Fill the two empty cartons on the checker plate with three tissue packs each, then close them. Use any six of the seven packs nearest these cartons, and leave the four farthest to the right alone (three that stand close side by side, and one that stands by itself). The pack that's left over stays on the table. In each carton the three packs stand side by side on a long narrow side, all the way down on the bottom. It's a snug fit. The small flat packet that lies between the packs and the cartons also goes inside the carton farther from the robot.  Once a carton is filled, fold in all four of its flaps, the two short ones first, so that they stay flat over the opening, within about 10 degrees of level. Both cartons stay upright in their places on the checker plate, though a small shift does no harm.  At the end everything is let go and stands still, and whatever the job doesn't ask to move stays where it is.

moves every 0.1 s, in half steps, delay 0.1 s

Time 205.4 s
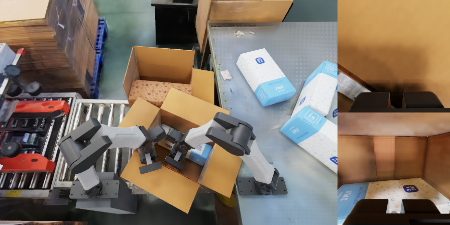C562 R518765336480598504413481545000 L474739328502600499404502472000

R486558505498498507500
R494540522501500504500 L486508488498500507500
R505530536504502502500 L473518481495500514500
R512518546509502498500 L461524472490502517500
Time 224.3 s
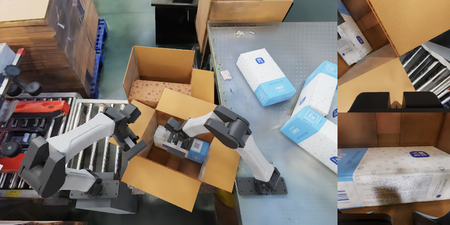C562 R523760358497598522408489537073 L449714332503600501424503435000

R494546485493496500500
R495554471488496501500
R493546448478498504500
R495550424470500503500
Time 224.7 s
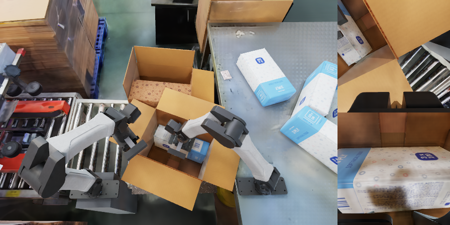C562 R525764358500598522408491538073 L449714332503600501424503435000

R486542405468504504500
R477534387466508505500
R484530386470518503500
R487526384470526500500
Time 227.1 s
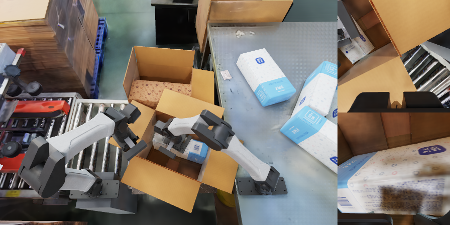C562 R524766355523596512417513554073 L449714332502600501424502435000

R475518477485490514500
R475516477484490512500
R475516477484490512500
R475516477485490514500
R475516477484490512500
R475516477484490512500
R475516477485490514500
R475516477485490514500
R479540469478486514500
R481562459471482515500
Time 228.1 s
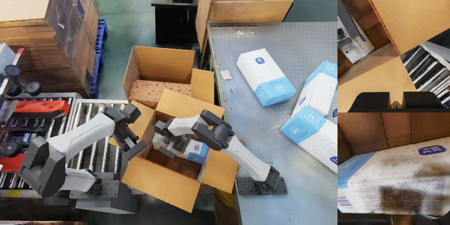C562 R524766355523596513416513553073 L449714332502600501424502435000

R479570446466478515500
R477578430462474516500
R474576419461466515500
R472574411460458513500
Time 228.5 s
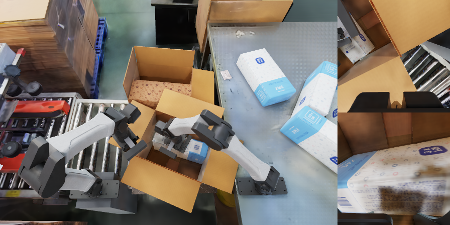C562 R524766355522597513415513550073 L449714332502600501424502435000

R471572402458456511500
R470572395457454510500
R471572389456452508500
R468572381455450507500
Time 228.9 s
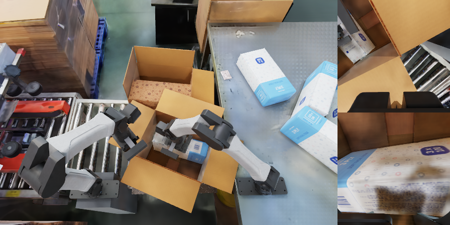C562 R524766356521596516412512546074 L449714332502600501424502435000

R465570374452448506500
R466572373449454506500
R467572370446462508500
R468572369443466508500
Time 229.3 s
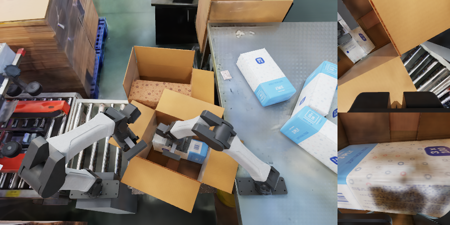C562 R523766357521595521408512538074 L449714332502600501424502435000

R469572366443468508500
R469572366443468508500
R469572366443470508500
R469572366443470508500
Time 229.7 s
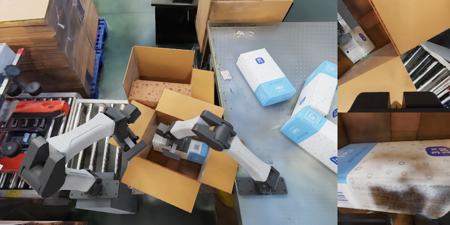C562 R523766357522595521408512537074 L449714332502600501424502435000

R469572366443470508500
R469572366444470509500
R469572366444470509500
R469572366443470508500
R469572366443470508500
R469572366443470508500
R500500500500500500500
hold
R497504492
R493504488
R493488488
R495472486
R492458483491502504500
R490442480484508509500
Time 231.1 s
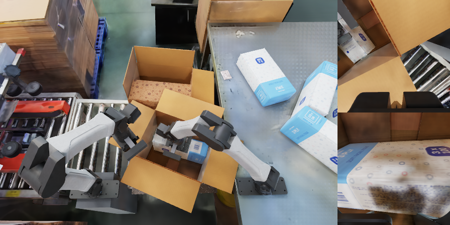C562 R524766357522595522408512537074 L449714332502600501424502435000

R488450471479512516500
R486456465476516518500
R482464463476516521500
R478470461477514520500
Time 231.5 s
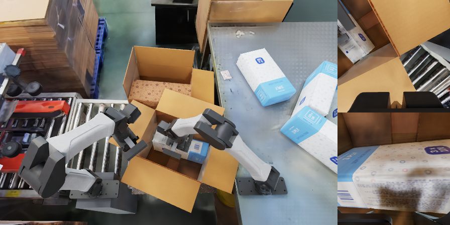C562 R525765356520597515410512542074 L449714332502600501424502435000

R475478464474514522500
R473482465471516525500
R470486467469514526500
R465480471475508524500
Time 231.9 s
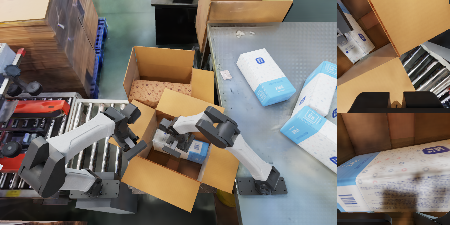C562 R526765355517598507414511549074 L449714332502600501424502435000

R464478472482504519500
R463478475485502516500
R463478475486502515500
R465478477486502515500
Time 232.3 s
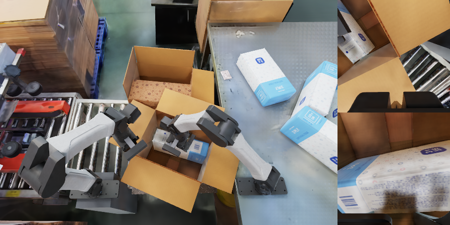C562 R526766354514599504415511551074 L449714332502600501424502435000

R465478477486500515500
R466478478489500516500
R466480481491498514500
R466482485492496513500
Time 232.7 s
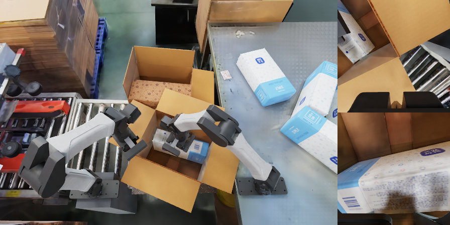C562 R526765353513599500416511553074 L449714332502600501424502435000

R473488491496496511500
R482496496498496507500
R489500498
R491502502
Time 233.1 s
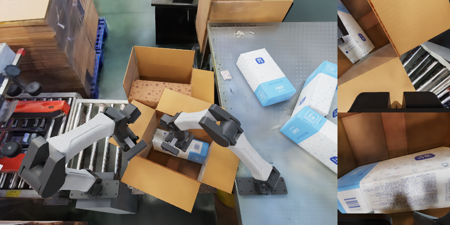C562 R524763352508600497416509553074 L449714332502600501424502435000

R494500502
R494500502
R497502502
hold
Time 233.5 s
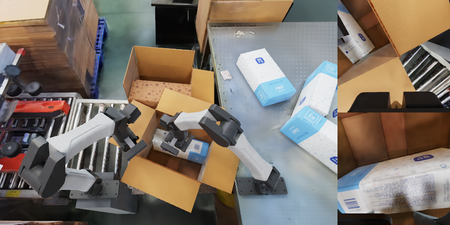C562 R523763351508600496416509553074 L449714332502600501424502435000

hold
hold
hold
R508506514506502498500
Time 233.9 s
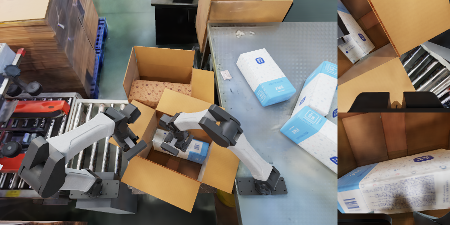C562 R523763351508600497415508552074 L449714332502600501424502435000

R516508528511504494500
R514520525511502494500
R511534522509500496500
R507548510504496499500
R508560501502496499500
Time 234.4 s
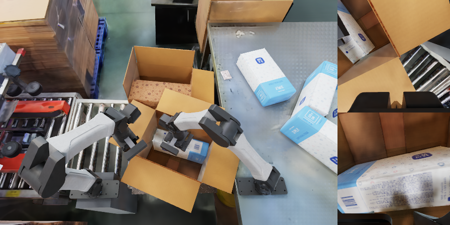C562 R522762353508600500415507552074 L449714332502600501424502435000

R513570478490492497500
R519576456482488496500
R523576437475488494500
R525582421470488493500
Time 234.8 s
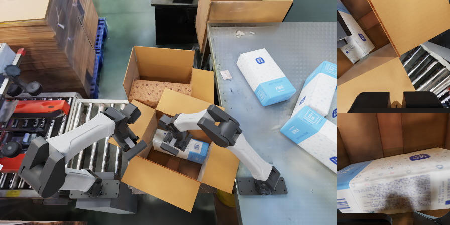C562 R521765354506600501413505549074 L449714332502600501424502435000

R525578413470484493500
R524576406468478491500
R522574403468476491500
R521572399467474490500
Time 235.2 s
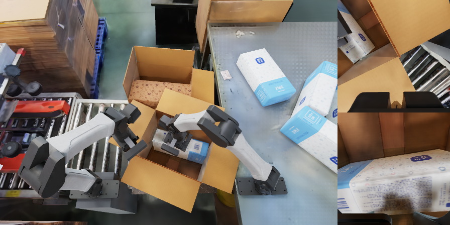C562 R521765354506600502411505545074 L449714332502600501424502435000

R519572393466474491500
R518574388464474492500
R517574384461474492500
R517574380460472493500
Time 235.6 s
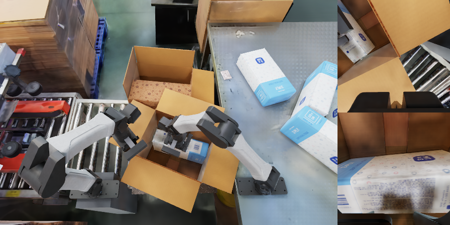C562 R521765354509599505409506540074 L449714332502600501424502435000

R517576374457472493500
R519576376455476494500
R518578378455480494500
R521580381455482494500
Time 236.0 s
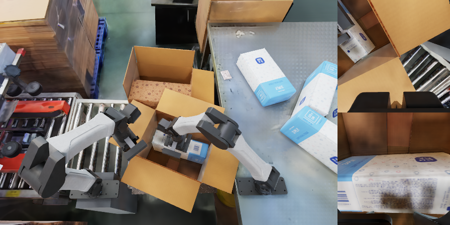C562 R520764353510599507407507535074 L449714332502600501424502435000

R521580381455484494500
R521580381455484494500
R521580381454484495500
R521580381454484495500
R521582381454484495500
R521580381454484495500
R521582381454484495500
R521582381454486495500
R521580381454486495500
R521580381454486495500
R500500500500500500500
hold
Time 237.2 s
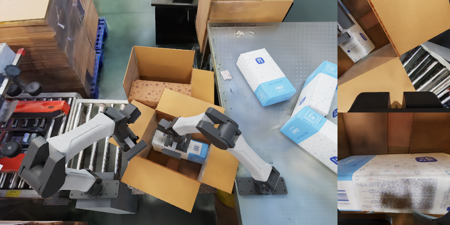C562 R520764353510599507406507535074 L449714332502600501424502435000

R500504493
R498506491
R497506490
R500492493
R502478496
R490464500498498511486
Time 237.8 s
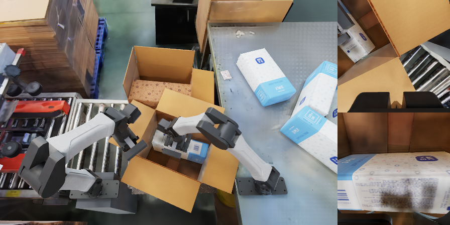C562 R520764354511599508406507534074 L449714332502600501424502435000

R476450505501496522486
R455464517505496529476
R435486530508496534486
R435510534509498531490
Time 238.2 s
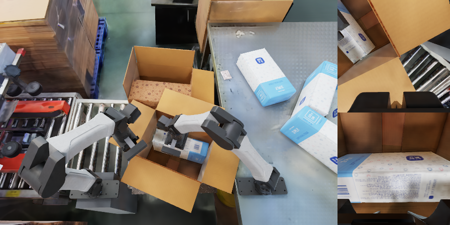C562 R514757355499599510405496532031 L449714332502600501424502435000

R430516540509498531489
R422520546509498531477
R425526547507498530491
R453538533504500519509
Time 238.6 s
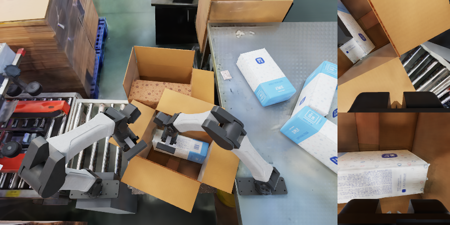C562 R501754361482597516407478529022 L449714332502600501424502435000

R470548523501500514478
R479552519500500513481
R477550520500500513494
R480546523501500512500
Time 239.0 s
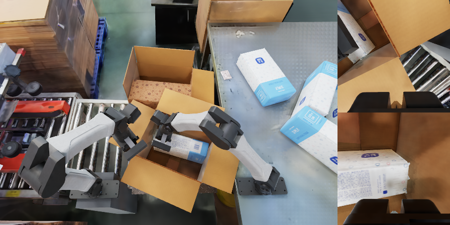C562 R495756364474595517409470527000 L449714332502600501424502435000

R483542523501500512500
R490540520502502509500
R496544518500502507500
R500550517
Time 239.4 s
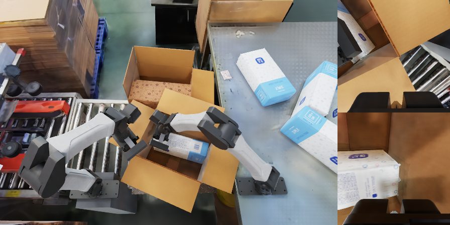C562 R491756365468593519410464525000 L449714332502600501424502435000

R502554519499502506500
R503554518
R509550516
R512544513
